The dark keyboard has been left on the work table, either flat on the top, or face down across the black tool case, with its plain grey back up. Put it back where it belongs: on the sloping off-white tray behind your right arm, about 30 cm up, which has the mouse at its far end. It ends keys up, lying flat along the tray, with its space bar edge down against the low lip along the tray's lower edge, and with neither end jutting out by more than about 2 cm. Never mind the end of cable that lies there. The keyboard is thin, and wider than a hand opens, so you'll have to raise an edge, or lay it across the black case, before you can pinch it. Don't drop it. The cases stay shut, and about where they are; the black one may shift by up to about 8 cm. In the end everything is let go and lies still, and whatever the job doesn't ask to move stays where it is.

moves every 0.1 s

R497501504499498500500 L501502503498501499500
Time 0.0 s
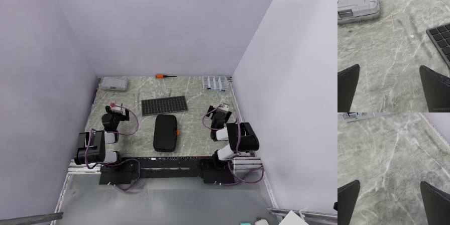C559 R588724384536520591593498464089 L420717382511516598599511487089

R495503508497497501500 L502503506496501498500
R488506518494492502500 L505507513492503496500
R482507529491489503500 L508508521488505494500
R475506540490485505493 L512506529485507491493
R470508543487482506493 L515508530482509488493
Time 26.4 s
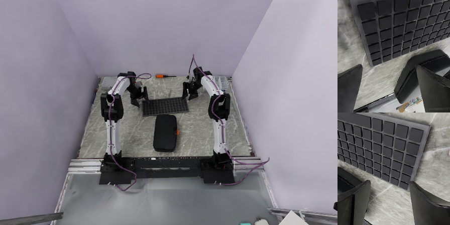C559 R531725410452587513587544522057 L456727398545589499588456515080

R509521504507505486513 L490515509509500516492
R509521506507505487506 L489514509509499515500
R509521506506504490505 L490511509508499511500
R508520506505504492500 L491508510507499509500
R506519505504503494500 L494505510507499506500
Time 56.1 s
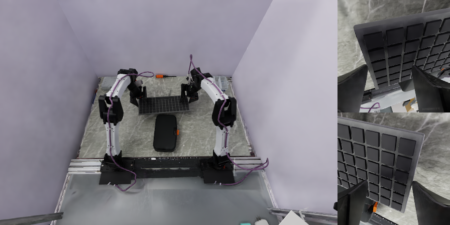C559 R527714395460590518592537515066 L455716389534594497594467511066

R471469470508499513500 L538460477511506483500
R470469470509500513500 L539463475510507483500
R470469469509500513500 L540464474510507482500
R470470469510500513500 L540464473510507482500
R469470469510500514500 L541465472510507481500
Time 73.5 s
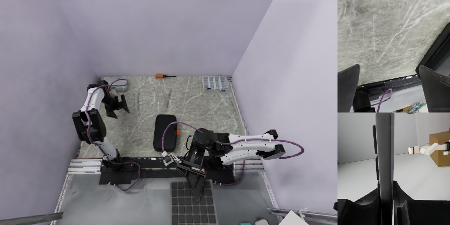C559 R521639245466503406521598496009 L425713368534593511589464527088

R521507471500486486492
R525507466500484486492
R522507472501486487492
R526506474501485488492
R527506475502486488492
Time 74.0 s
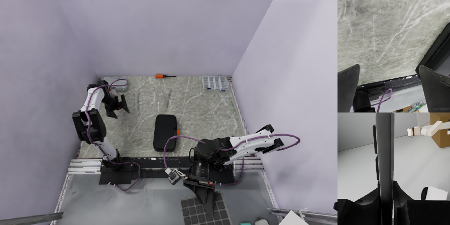C559 R530639235481505402527596499009 L425713368534593511589464527088

R532506471502484487492
R527507476503486488492
R531505478503485489492
R532504479503485489492
R537505475504483488492
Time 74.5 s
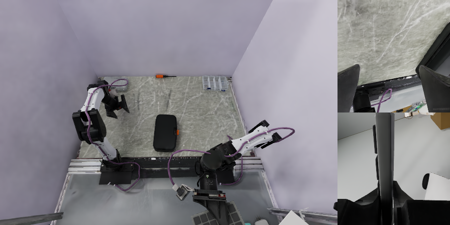C559 R541638226497506400532595505009 L425713368534593511589464527088

R532507480504485489492
R535507484504485490492
R536507488505485491492
R542507488505483491492
R550509494506480492492
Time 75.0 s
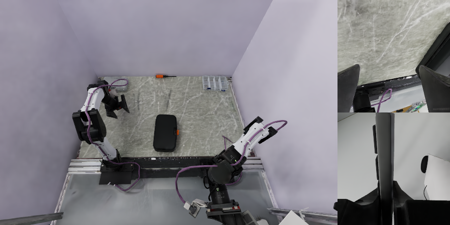C559 R555639220515509401536592513009 L425713368534593511589464527088

R551509501505480494492
R546509506505482495492
R537507508504486496492
R533509509504486497492
R528512510504487497492
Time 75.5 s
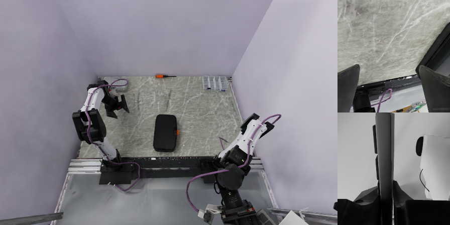C559 R567639221528511404536591520009 L425713368534593511589464527088

R526514510504487498492
R525514510504487498492
R525514510504487497492
R523514509504487497492
R521514509504488496492
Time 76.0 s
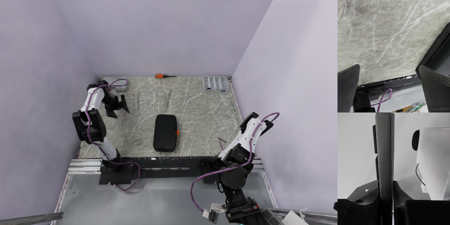C559 R571640223531512406534591522009 L425713368534593511589464527088

R521515509504488497492
R521516509504488496492
R519516509504488496492
R517516507504489496492
R513517505505490495492
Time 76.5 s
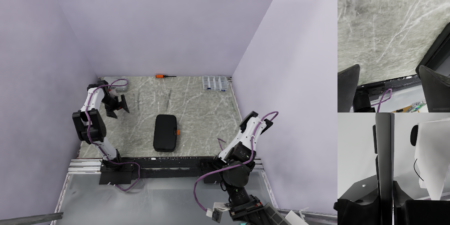C559 R575639225534511407531592522009 L425713368534593511589464527088

R511518503505490495492
R511518503506491495492
R511518503505491495492
R510517503505491495492
R508512502504493496492
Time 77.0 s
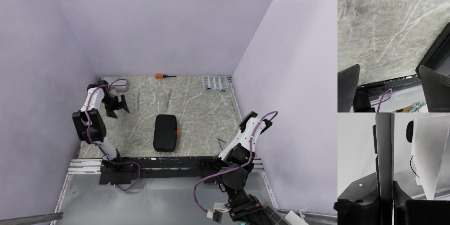C559 R577643225539513409533590527009 L425713368534593511589464527088

R505505502502495497492
R503500501500497499492
hold
hold
hold
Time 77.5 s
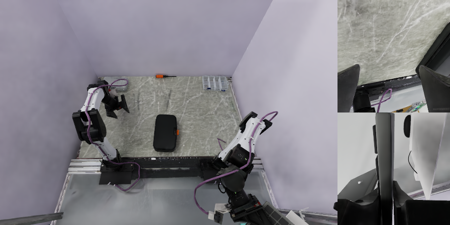C559 R578644226543514411533590529009 L425713368534593511589464527088

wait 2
R501502500
R504505500
R510512502500500502492
R516516504
R519518505498501504492
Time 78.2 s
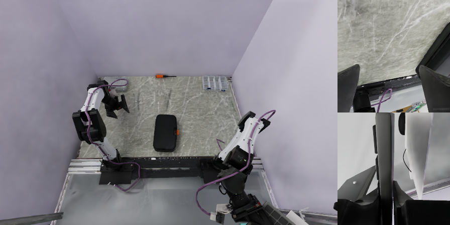C559 R582649227546515413533589532009 L425713368534593511589464527088

R518519505497503505492
R509512502497504504492
R504510500498505504492
R500507498498506503492
R499508497498506503492
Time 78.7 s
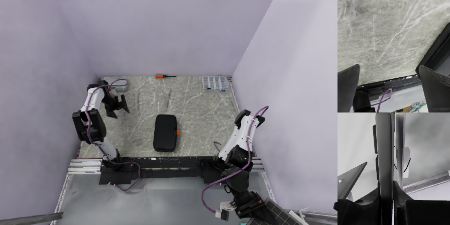C559 R588655229548516414529590533009 L425713368534593511589464527088

R500508499497505503492
R498507499498505502492
R498509498499505501492
R498508498500504501492
R496509496500504502492
